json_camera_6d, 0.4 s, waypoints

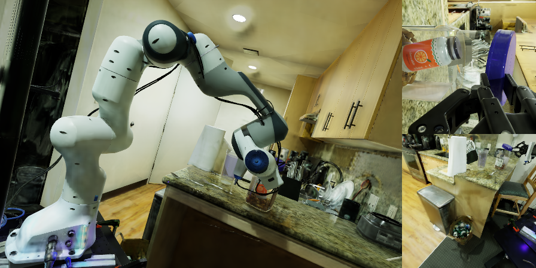R 298 143 937, 40 18 90, 35 -94 4, 24. Camera 330, 29 -95 -8
{"arm": {"position": [0.298, 0.143, 0.937], "rotation": [-0.846, -0.295, 0.443, 0.346, -0.937, 0.037], "gripper": 0.024}}

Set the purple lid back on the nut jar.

{"arm": {"position": [0.290, 0.146, 0.940], "rotation": [-0.819, -0.294, 0.493, 0.360, -0.932, 0.042], "gripper": 0.000}}
